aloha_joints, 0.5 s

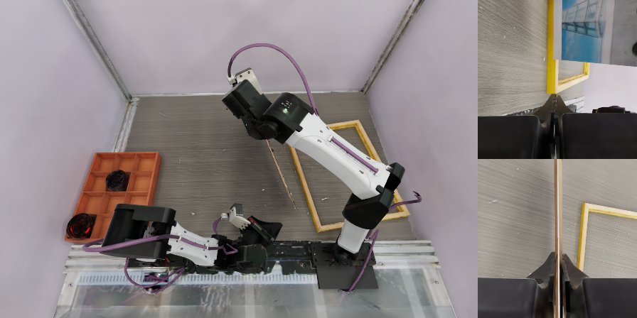R joints 54 104 120 -68 39 17, 320 -32 320, 79 2 -61, 25 -92 29, 5. L joints -96 98 33 32 -54 -103, 81 -90 89, 76 -56 -32, 10 -39 91, 0. Camera -115 14 859, 50 2 -87, 0 -100 -2
[-1.674, 1.713, 0.571, 0.562, -0.950, -1.795, 0.00, 0.943, 1.814, 2.091, -1.180, 0.688, 0.292, 0.06]

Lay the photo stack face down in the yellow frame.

[-1.674, 1.713, 0.571, 0.562, -0.949, -1.795, 0.00, 0.944, 1.828, 2.084, -1.182, 0.687, 0.296, 0.00]
